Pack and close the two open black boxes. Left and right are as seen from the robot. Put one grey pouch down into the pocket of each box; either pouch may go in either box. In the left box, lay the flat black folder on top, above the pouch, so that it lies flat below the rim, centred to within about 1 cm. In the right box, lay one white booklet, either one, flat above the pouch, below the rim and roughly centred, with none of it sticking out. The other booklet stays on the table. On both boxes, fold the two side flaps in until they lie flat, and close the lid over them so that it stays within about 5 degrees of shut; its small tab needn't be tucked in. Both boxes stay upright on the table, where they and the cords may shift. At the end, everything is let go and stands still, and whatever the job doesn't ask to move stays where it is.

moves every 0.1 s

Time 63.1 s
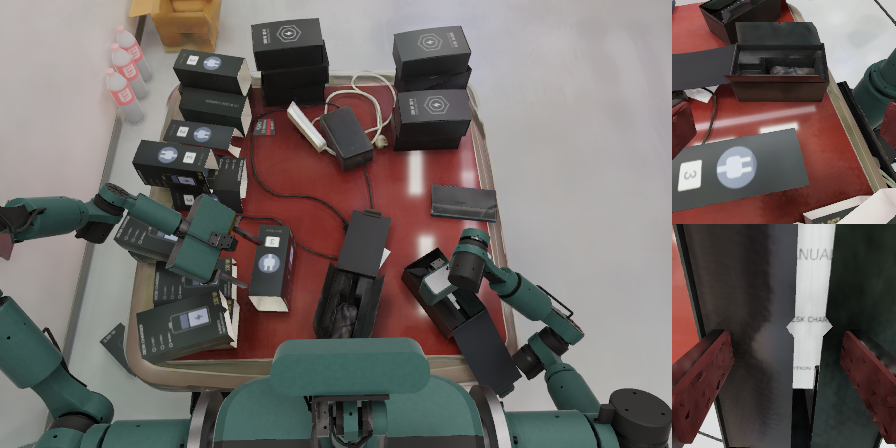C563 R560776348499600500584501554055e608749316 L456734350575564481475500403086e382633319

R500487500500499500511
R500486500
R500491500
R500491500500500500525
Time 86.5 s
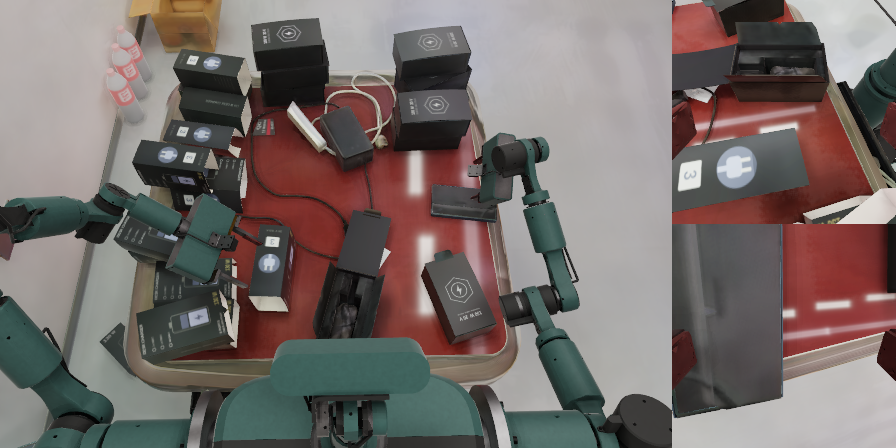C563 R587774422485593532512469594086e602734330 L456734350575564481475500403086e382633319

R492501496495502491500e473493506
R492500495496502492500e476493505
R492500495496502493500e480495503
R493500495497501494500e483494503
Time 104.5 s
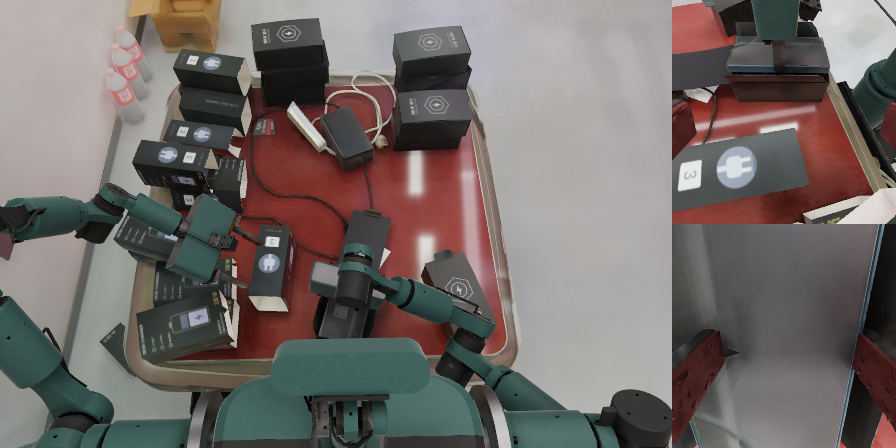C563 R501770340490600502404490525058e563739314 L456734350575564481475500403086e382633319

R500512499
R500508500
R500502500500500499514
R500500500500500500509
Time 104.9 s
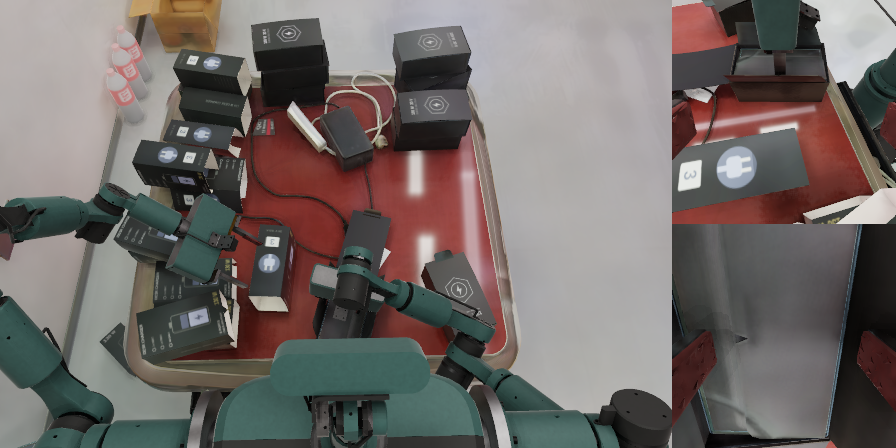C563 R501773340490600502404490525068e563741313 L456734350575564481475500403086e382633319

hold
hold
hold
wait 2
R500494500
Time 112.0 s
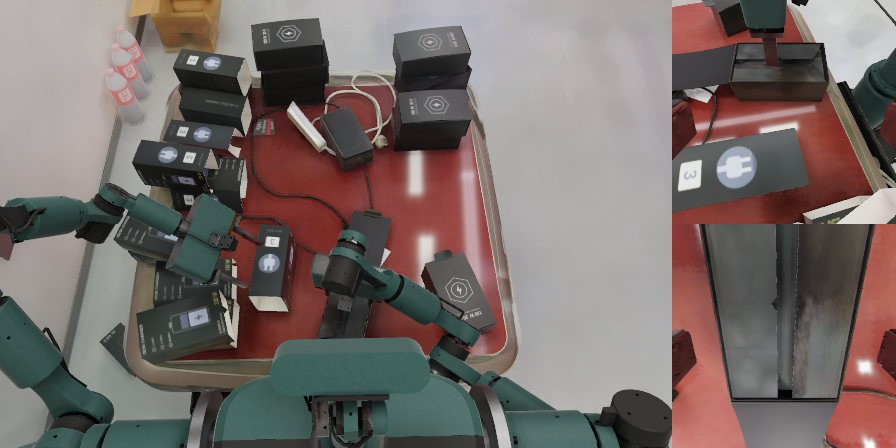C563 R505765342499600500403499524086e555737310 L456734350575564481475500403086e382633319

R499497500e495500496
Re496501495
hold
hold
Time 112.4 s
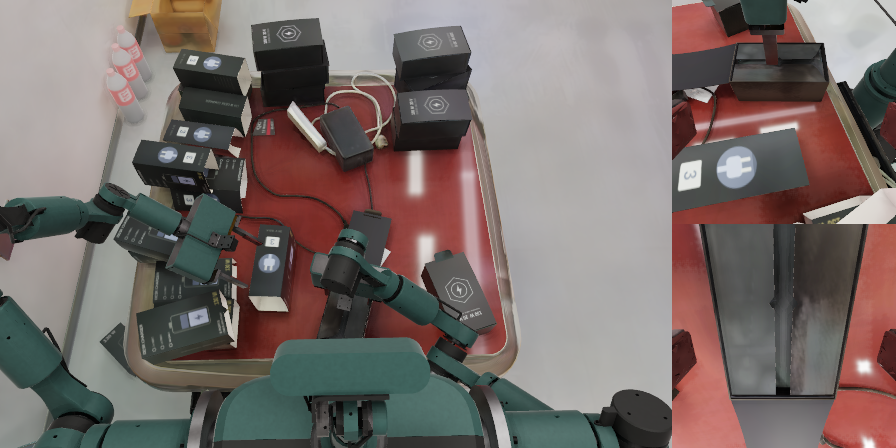C563 R505764342499600500403499524086e554737310 L456734350575564481475500403086e382633319

hold
R500502504500500502500e503501501
R499505515498498507500e510503506
R499506529497496514500e519505512
R500504542499496520500e528507516
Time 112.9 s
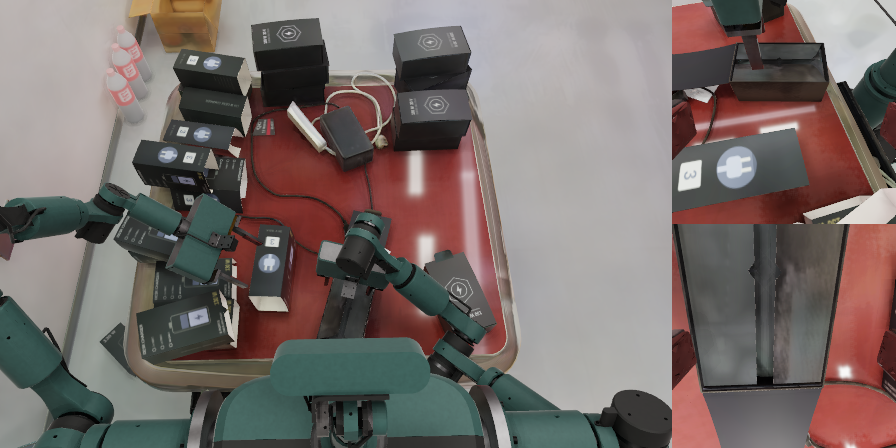C563 R504766351483599497403484520086e559738313 L456734350575564481475500403086e382633319

R504499555502496525500e534507518
R510490566506498528500e538506518
R518478575511501529500e540504517
R526468577515503528500e540502516
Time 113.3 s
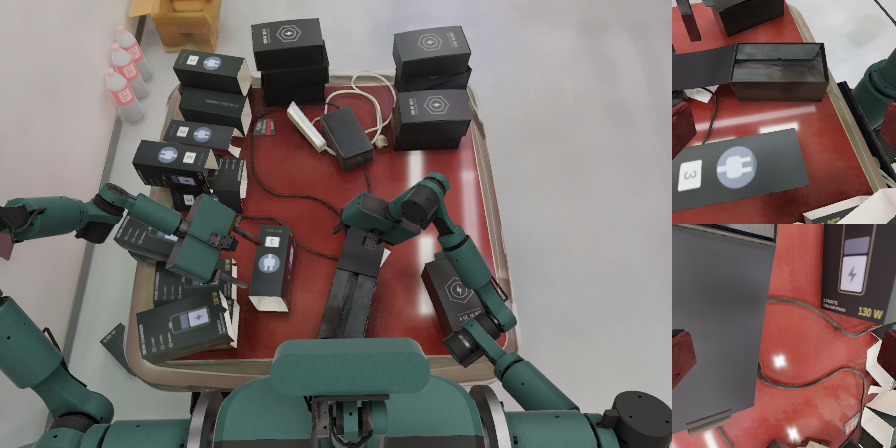C563 R508759381444583507418444512086e575740321 L456734350575564481475500403086e382633319

R533462574517505525500e537501513
R538461565516506520500e531499510
R534466550514505515500e524499507
R522479529509504509500e514500503
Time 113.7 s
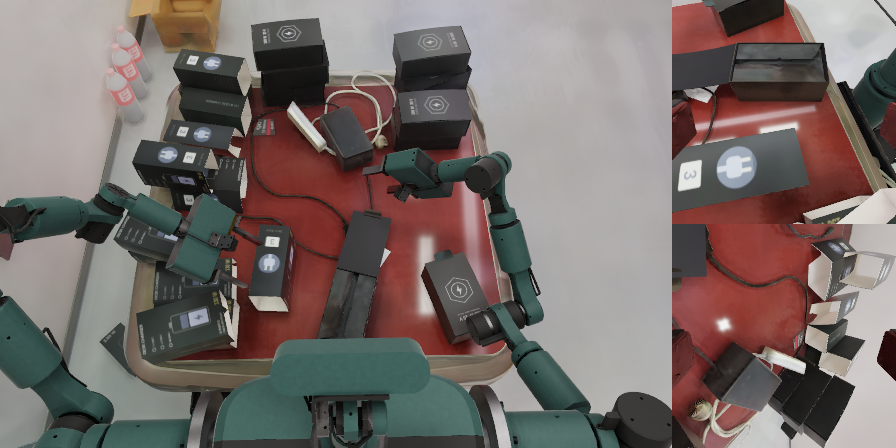C563 R521745405426561527437423503086e587740325 L456734350575564481475500403086e382633319

R509493510503502503500e505500501
R502499502
hold
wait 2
R504508499498499501500e501501499
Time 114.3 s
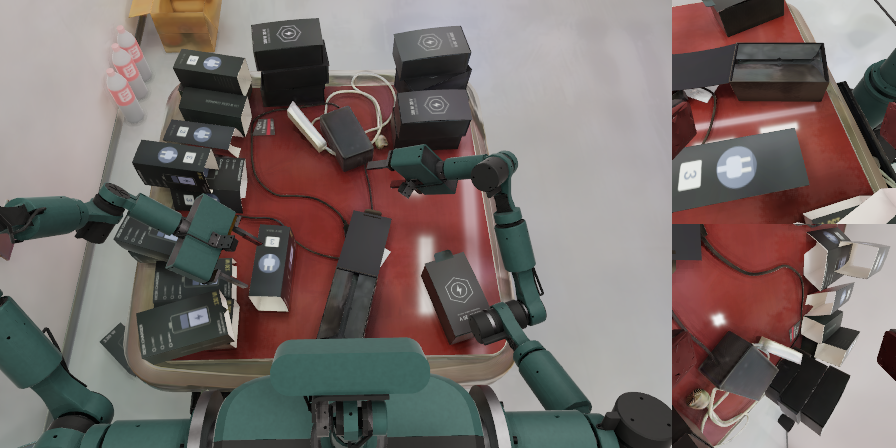C563 R524744407424559529439421502086e589741325 L456734350575564481475500403086e382633319

R513526495492496504500e504504498
R522545487486493508500e507508496
R524554476483491514500e509511493
R518550466483489520500e510513492
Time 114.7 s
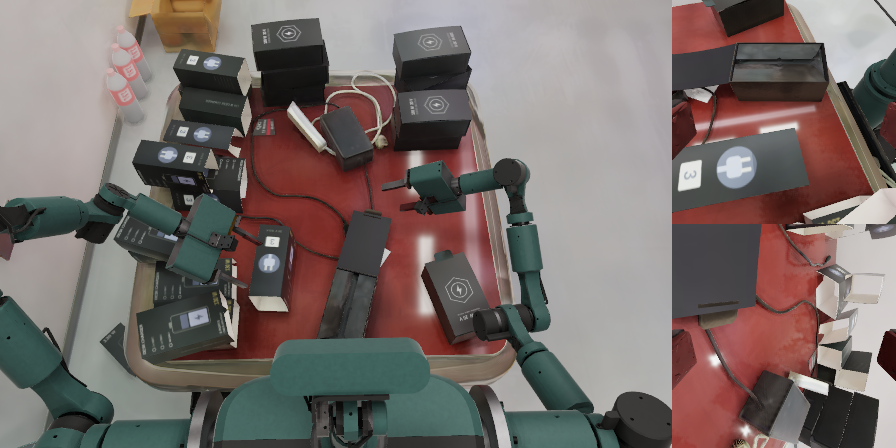C563 R532763400413549508452413512086e592744323 L456734350575564481475500403086e382633319

R512538461485489525500e510512492
R506523462489491527500e508511492
R502510469493494524500e506509493
R500503482497497515500e503506495
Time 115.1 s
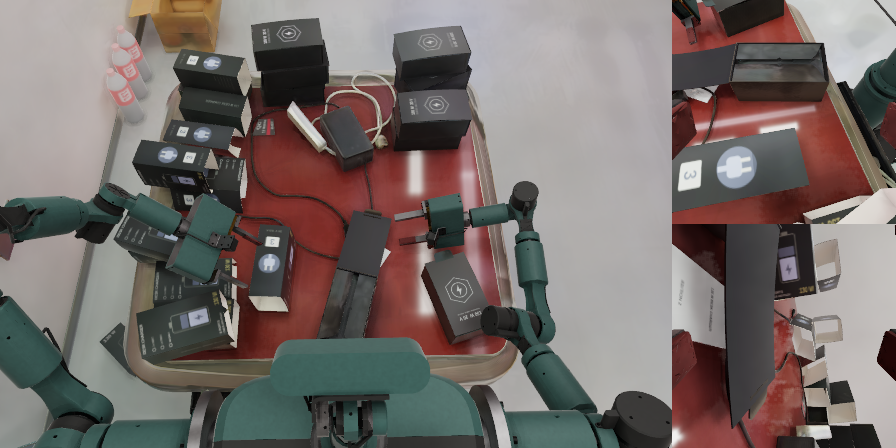C563 R535772386402517491482404520086e595748320 L456734350575564481475500403086e382633319

R500501494499500506500e501502498
hold
hold
hold
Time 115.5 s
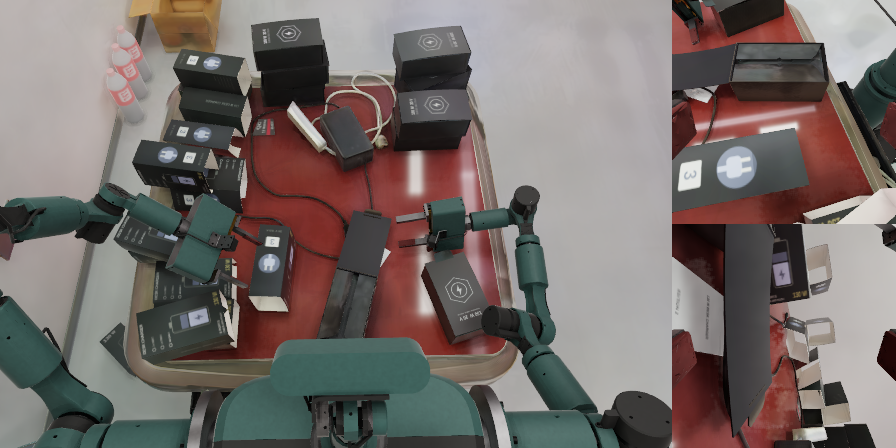C563 R535772385401513492485403520086e595749320 L456734350575564481475500403086e382634320

hold
L508508502e505504505
L529528504502500501500e515518519
L552550500503500501500e526535532
L567563488e533550539
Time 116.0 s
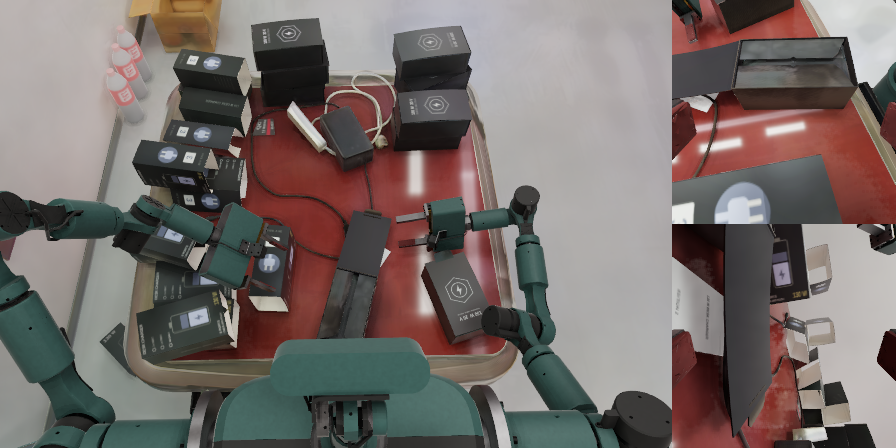C563 R535772385401513492485403520086e595749320 L472748351574565483475504403086e389643328

L570563474498501500500e534557536
L561552468496501499500e530552526
L538532473496500499500e519536515
L515513487e507514505
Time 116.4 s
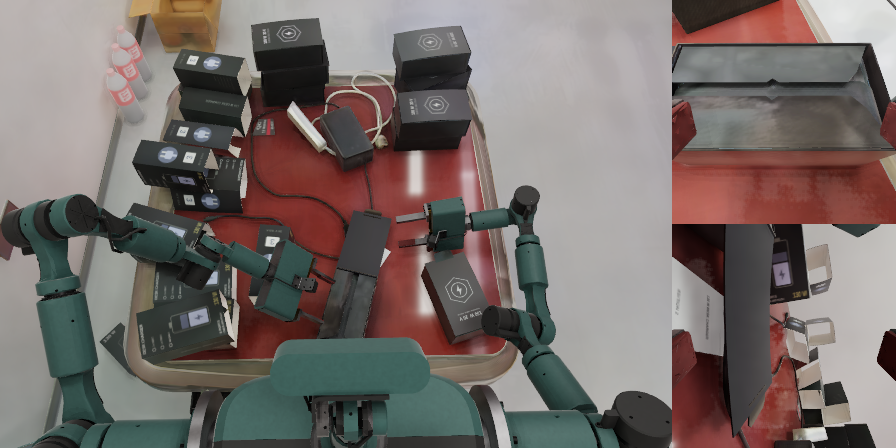C563 R535772385401513492485403520086e595749319 L493766340574564480474500403086e399661338

L503502497
hold
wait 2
R496502498 L502506500
R491505496 L504512499
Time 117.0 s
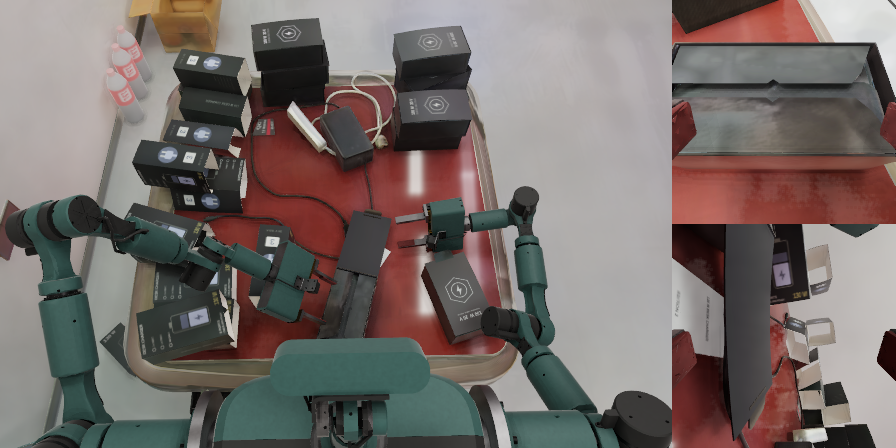C563 R534772384401513492486403521086e594749319 L494768340575564480474500403086e400663338

R491505496 L504512499
R489502497 L503509499
R487500498 L503508499
R486500499 L503508499
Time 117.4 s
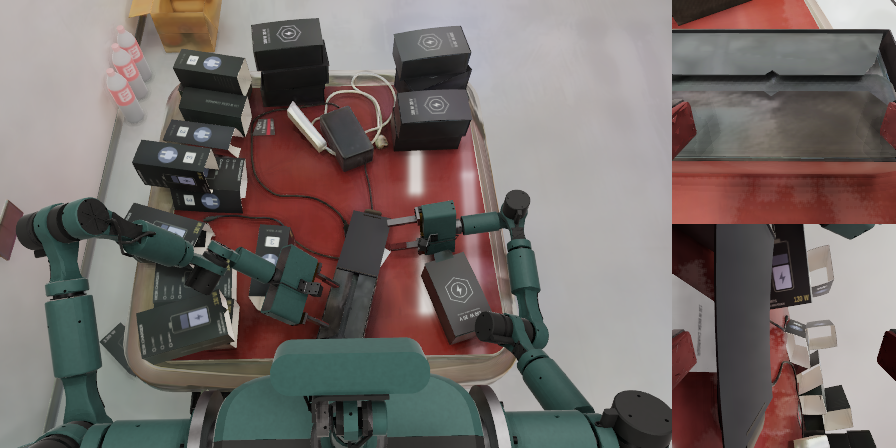C563 R529773383401513492486403521086e591750317 L496772340575564480474500403086e401667340

R486500499 L503508498
R490499499 L502506499
R490500499 L501502500
R487500499
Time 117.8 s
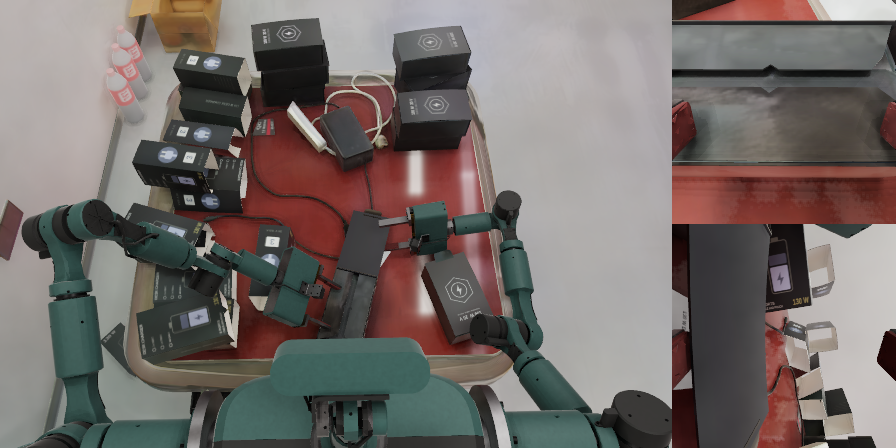C563 R524773383401513492486403521086e589750317 L496774340575564480474500403086e401669340

R486499498
R486499498
R490500499e500500500
R496494498505499500500e502502497
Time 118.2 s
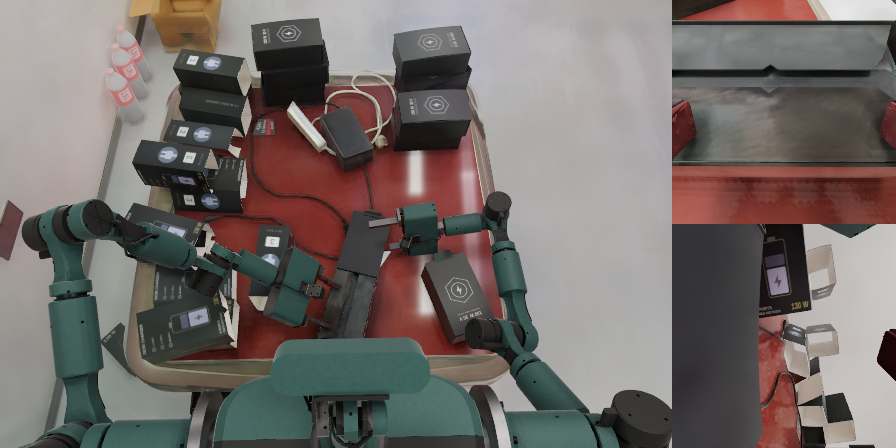C563 R519772382401513492485403519086e586751316 L496774340575564480474500403086e401669340

R500489497510499501500
R500488496512499501500
R500493497507499500500
R500492497507499501500
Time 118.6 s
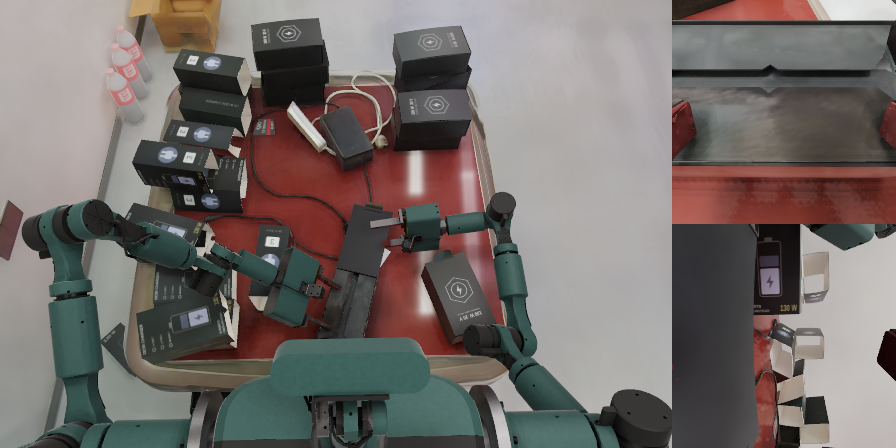C563 R520768381401513493486401505086e586752313 L496774340575564480474500403086e401669340

R500488496511499501500
R500488495512499501500
R499489494513499501500
R499489493515500501500
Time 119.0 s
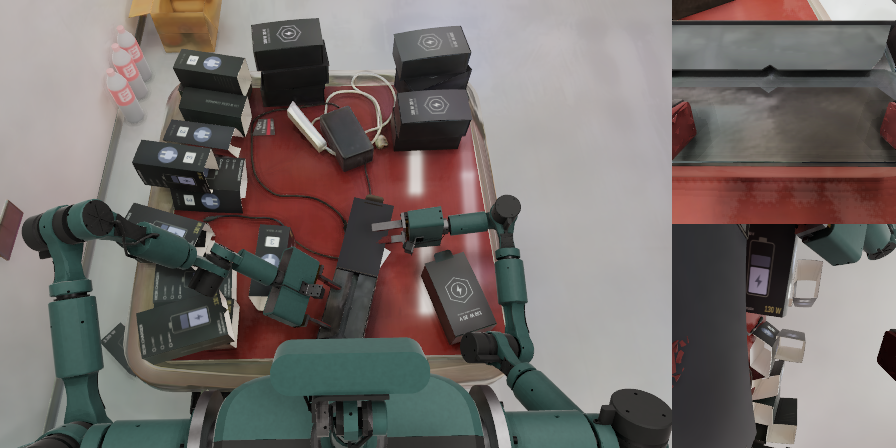C563 R520763379401513494488402486086e584754310 L496774340575564480474500403086e401669340

R500491495511500500500
R499492494511500500500
R499490492515500501500
R499493494511500501500
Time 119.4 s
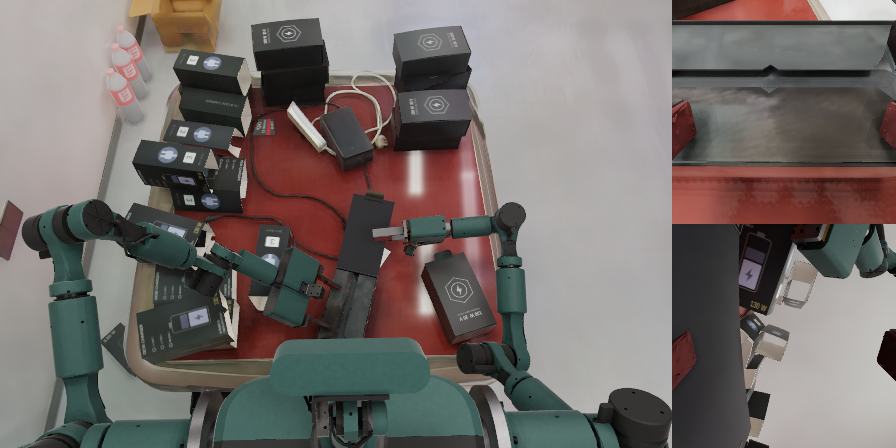C563 R520759376401513497488406467086e582757306 L496774340575564480474500403086e401669340

R499494493511500500500
R499491491514500500500
R498493492511500500500
R498494491511500500500
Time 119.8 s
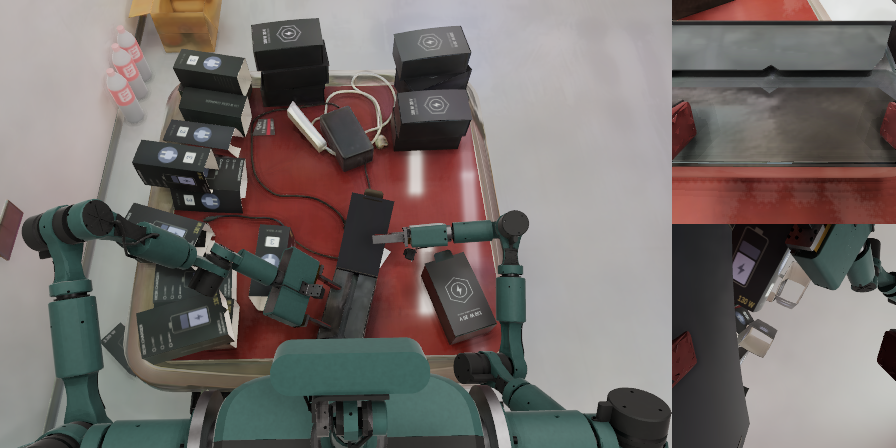C563 R519755373401513500489414451086e581759302 L496774340575564480474500403086e401669340

R498493490514500500500
R498495492511499500500
R498495491511499500500
R498494489514500500500
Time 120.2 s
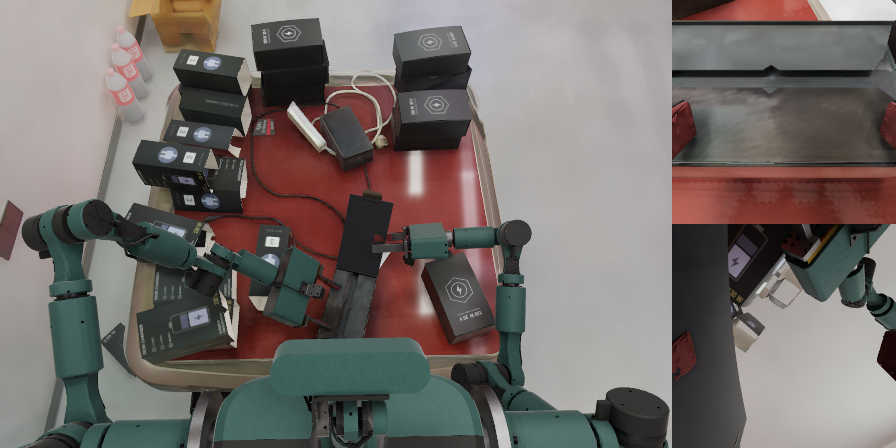C563 R518753369401513502489425435086e579761297 L496774340575564480474500403086e401669340

R499496491511500500500
R498497491511500499500
R497496488514500499500
R498497490511500500500
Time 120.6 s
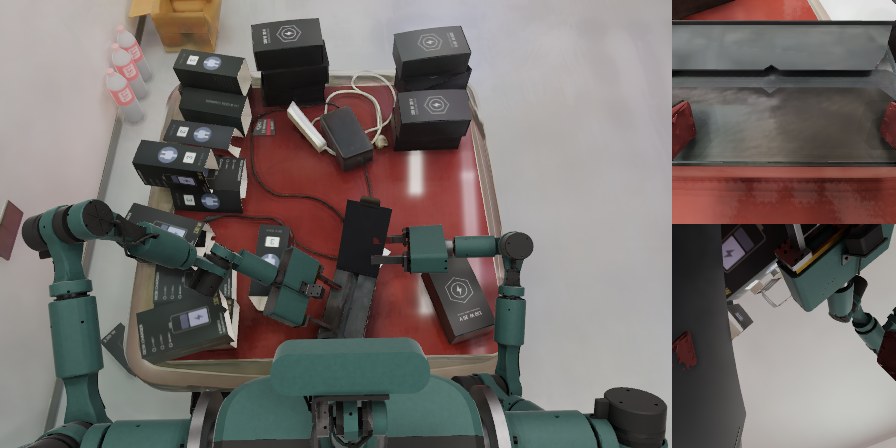C563 R518751364401513504489439422086e578763292 L496774340575564480474500403086e401669340

R498498490511499500500
R497498488514499499500
R497498490511499499500
R498499489511499500500
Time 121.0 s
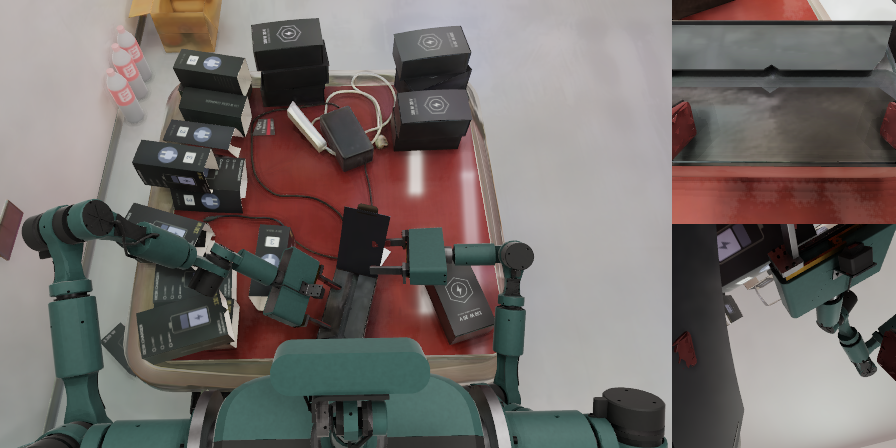C563 R517750360401513505489452413086e577764288 L496774340575564480474500403086e401669340

R498500487514498499500
R498501489511498499500
R498501490511497500500
R498501487513496499500
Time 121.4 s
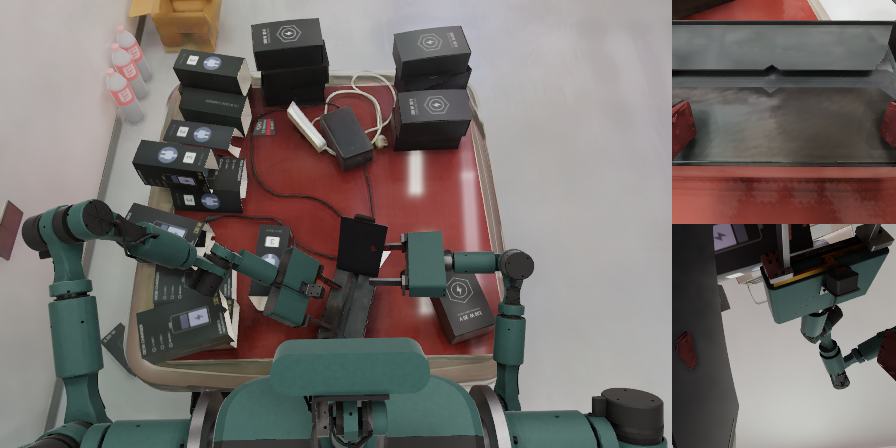C563 R516750355401513504492473404086e577765284 L496774340575564480474500403086e401669340

R499501490510497499500
R499502490510495499500
R500503488514492499500
R500502492509494500500
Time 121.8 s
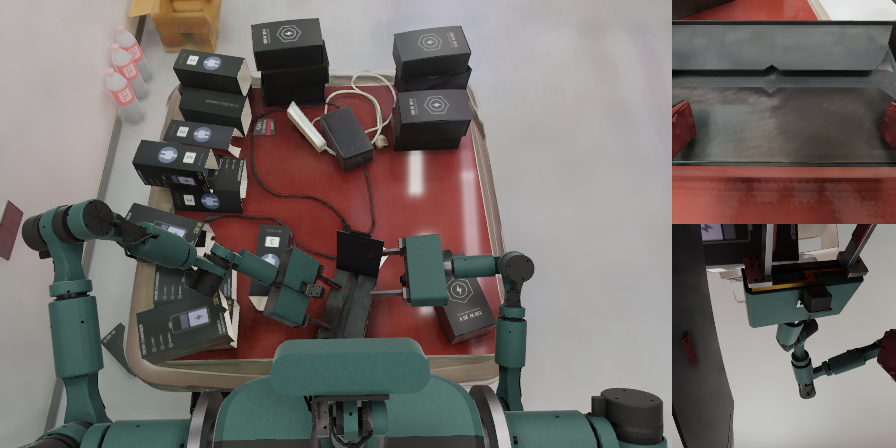C563 R516751350401514498500490401086e578765283 L496774340575564480474500403086e401669340

R500502492506494498500
R500502487508491497500
R500502490507493498500
R499501491504494497500 L498495500
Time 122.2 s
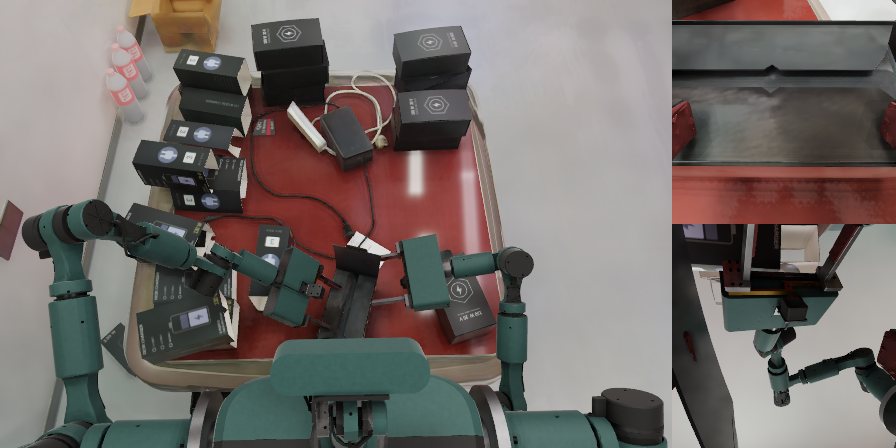C563 R516752346402518490511500401086e580765285 L496774339574564480474500403086e401668340

R499501489502492495500 L496489500
R499501489501492495500 L496487501
R499500490501493495500 L497488502
R499501491502493495500 L494489503
